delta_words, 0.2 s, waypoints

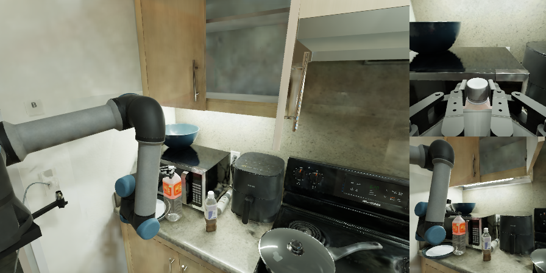R -173 470 935, 47 17 86, 88 1 -48, 29. Camera 788, 0 30 95, 100 0 0

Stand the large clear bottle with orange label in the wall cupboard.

R left 2 up 57 near 5 tipaway 0 close 29
